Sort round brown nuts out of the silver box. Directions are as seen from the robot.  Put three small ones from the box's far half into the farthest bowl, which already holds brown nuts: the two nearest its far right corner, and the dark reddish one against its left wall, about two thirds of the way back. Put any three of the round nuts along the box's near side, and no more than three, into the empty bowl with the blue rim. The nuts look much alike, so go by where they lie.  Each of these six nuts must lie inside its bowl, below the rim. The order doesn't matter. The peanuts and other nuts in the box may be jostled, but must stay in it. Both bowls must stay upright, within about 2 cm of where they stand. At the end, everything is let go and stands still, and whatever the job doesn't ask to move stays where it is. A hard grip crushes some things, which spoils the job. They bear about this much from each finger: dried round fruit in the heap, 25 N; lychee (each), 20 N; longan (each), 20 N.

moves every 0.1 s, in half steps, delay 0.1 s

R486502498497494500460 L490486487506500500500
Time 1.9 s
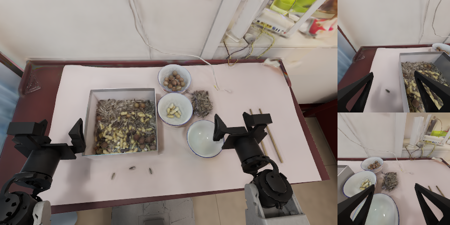C567 R559608295493535593600499508089e566599135 L439607285495535593600501505089e463598127

R477498499496488499460 L481468473510498501500
R453500497493476499460 L465452449517496501500e465472439
R442498498490470499473 L459440437521498500500e457462421
R427498496487464497488 L458442433519500503500
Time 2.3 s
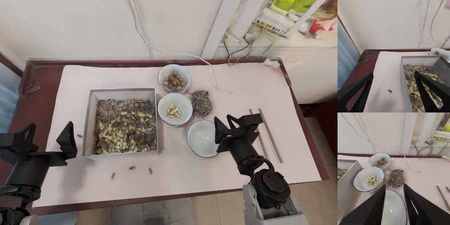C567 R551610293481541589598502520035e570599136 L435600279495527596600499506089e462596122

R416496497485458496500 L458446438517496504500
R413494497487456494500 L481458458514498499500
R419496500486456491500 L486470470511500499500e481476463
R419498500488456490500 L492484485e474486478
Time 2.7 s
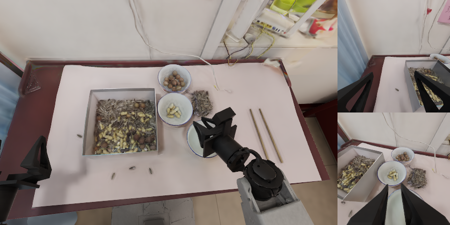C567 R531611289456551574587506549027e582600146 L427592269493516598600500507089e458589110

R421500501488456490500 L497490495
R421500504489456488500 L499490502
R421500507490456487500 L499490502
R421500507492456485500e553492639 L499492502
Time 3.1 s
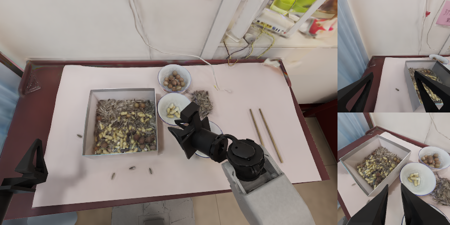C567 R510613285436562546564510576027e594602166 L427590267494515599600500506089e455587108

R417502505490454484500e545486654 L500494500
R411506503490450481500e538478669 L500496500e486498498
R401510503490444478500e543458699 Le486498498
R393518499489438475500e548434734
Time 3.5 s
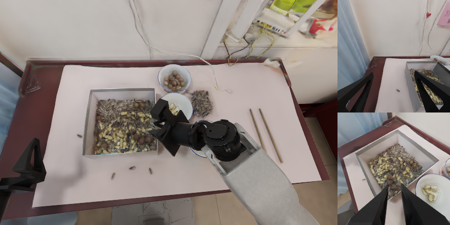C567 R496614283432568527546511588027e600600186 L426590268493514599600500507089e454587108

R383526495489432473500e531418760
R376540495489424467500e504410774
R366550491488414461500e473400786
R356564488489408457500e442392797
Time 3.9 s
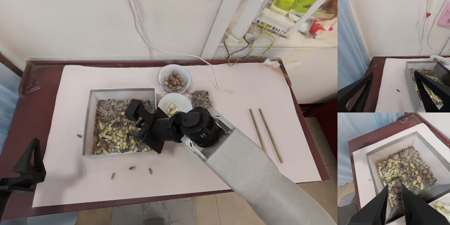C567 R485615281431571513531512594027e601597202 L426590267493514599600500507089e454587107

R349574487490400453500e411380802
R350578488495398451500e388374799
R352584490497396448500e367370791
R366578494500402450500e363372767
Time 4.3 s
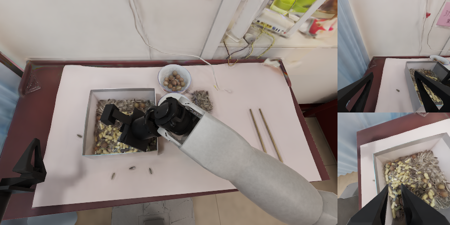C567 R471620277435576494509516598027e597592221 L426590267493514599600500507089e453587107

R384576501504408451500e365374742
R411570509506422455500e383386710
R436564517508436460500e399398674
R458556522508448465500e419414641
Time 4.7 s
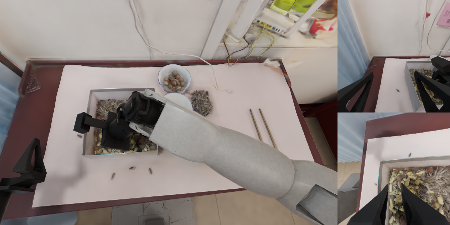C567 R461625274443580480490517598027e589587236 L426590267493514599600500507089e453587107

R474546528509462474500e438430607
R487530531508474481500e457446576
R494510532509488489500e475466545
R497492529507498498500
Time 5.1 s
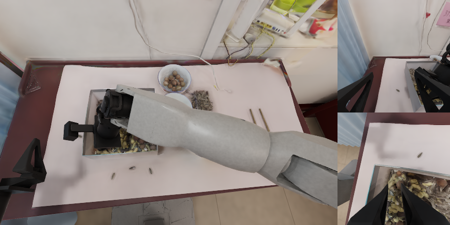C567 R457633274460587471472518594027e580579250 L426590267493514599600500507089e453587107

R498490514
R504500508
R504500508
R504500508
R505500507
R503500505
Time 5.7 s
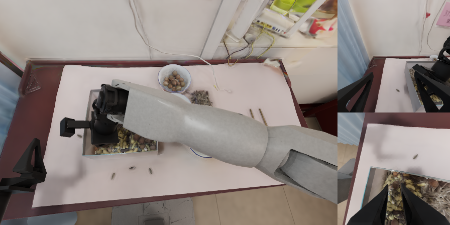C567 R456631276459587472472517595027e579577252 L426590267493514599600500507089e453587107

R502498504
hold
hold
R500506500
R500512500
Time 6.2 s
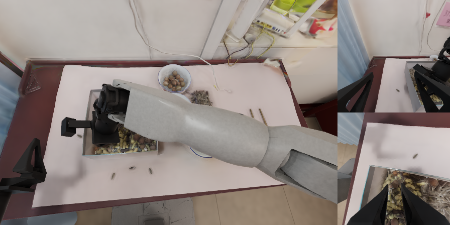C567 R456631276459587473472517595027e579577252 L426590267493514599600500507089e453587107

R500510500
R500512500
R500514497
R501512498
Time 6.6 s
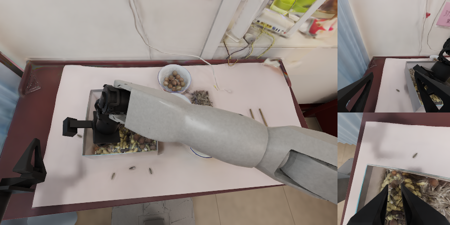C567 R457633277459587473472516595027e579578251 L426590267493514599600500507089e453587107

R500514497
R500516497
R500512500
R498512496
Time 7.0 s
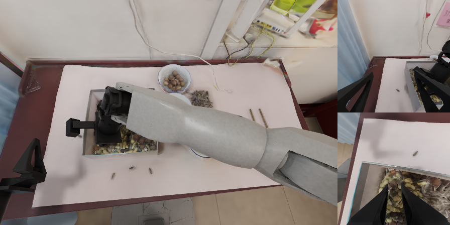C567 R457635277459587473472516595027e580578251 L426590267493514599600500507089e453587107

R498514496
R500514497
R500514494e500498503
R500514494e500498503
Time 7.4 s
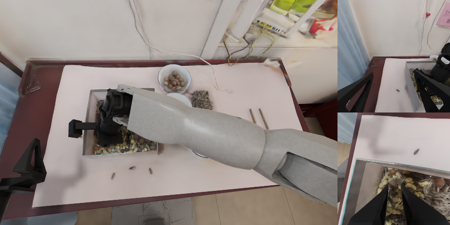C567 R458638276459587474473516595027e580579250 L426590267493514599600500507089e453587107

R500510494
R499508502
R497510500
R498510499
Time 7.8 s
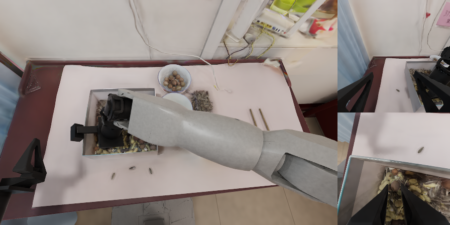C567 R458641276460587473472516595027e580579250 L426590267493514599600500507089e453587107

R497510497
R497514497
R498514499
R500500500
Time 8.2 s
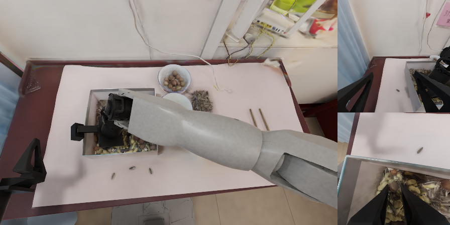C567 R457641276459587473472516595027e579579250 L426590267493514599600500507089e453587107

R500500500
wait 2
R498502499500500500495
R498502499500500500495
R501502498500500500494
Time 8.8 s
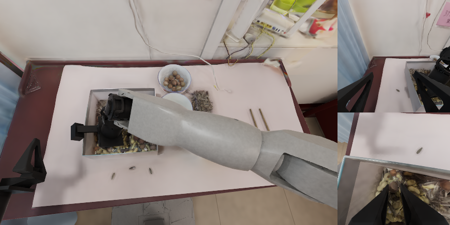C567 R457641276459587473472516595023e579579250 L426590267493514599600500507089e453587107

R501502498500500500494
R498502499500500500494
R498500499500500500495
hold
